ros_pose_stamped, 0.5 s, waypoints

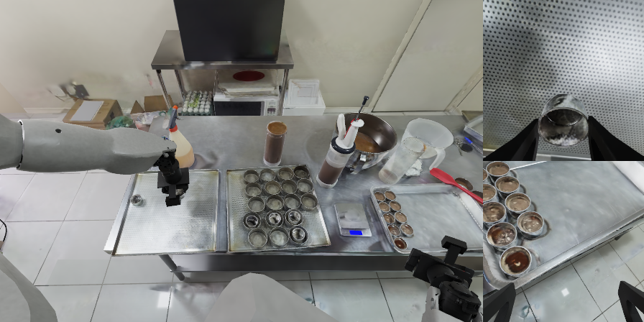R 593 -280 99, 77 -7 -63, 3 -99 15, 89. L 386 515 84, -1 1 -100, -67 74 1, 41. Base. Head 31 51. Camera 121 81 825, 53 33 -78, 53 -85 0
right_pose: {position: {x: 0.5926, y: -0.2802, z: 0.0993}, orientation: {x: 0.902, y: 0.047, z: 0.426, w: 0.060}}
right_gripper: {position: 0.0894}
left_pose: {position: {x: 0.3856, y: 0.5154, z: 0.0844}, orientation: {x: 0.359, y: -0.933, z: -0.007, w: 0.002}}
left_gripper: {position: 0.0412}
base: {forward: 0.0000, left: 0.0000, turn_left: 0.000}
head: {pan: 0.547, tilt: 0.896}

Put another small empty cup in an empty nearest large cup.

right_pose: {position: {x: 0.5926, y: -0.2800, z: 0.0992}, orientation: {x: 0.901, y: 0.047, z: 0.426, w: 0.060}}
left_pose: {position: {x: 0.4150, y: 0.3339, z: 0.0827}, orientation: {x: 0.360, y: -0.933, z: -0.008, w: 0.001}}
left_gripper: {position: 0.0387}
head: {pan: 0.547, tilt: 0.893}
